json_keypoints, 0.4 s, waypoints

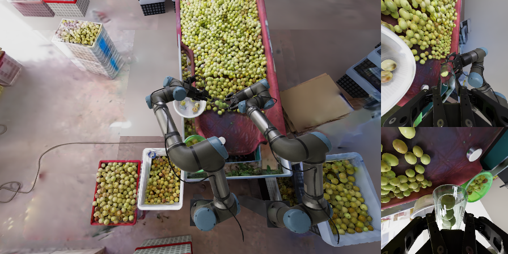R 724 95 234, -31 78 -54, -94 -17 29, 62. L 734 221 335, -4 -83 -55, 0 -55 83, 40. Camera 205 330 1432, 28 1 -96, 2 -100 0
{"right": {"points": [760.7, 0.9, 299.2, 762.4, 101.5, 222.1, 685.4, 87.8, 245.8]}, "left": {"points": [739.1, 321.3, 401.1, 734.3, 204.8, 359.8, 734.5, 238.1, 309.6]}}

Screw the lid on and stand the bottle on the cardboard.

{"right": {"points": [760.6, 0.9, 299.0, 743.2, 98.1, 227.8, 704.5, 91.3, 239.7]}, "left": {"points": [740.8, 352.1, 423.0, 735.9, 222.5, 401.5, 736.1, 282.0, 311.9]}}
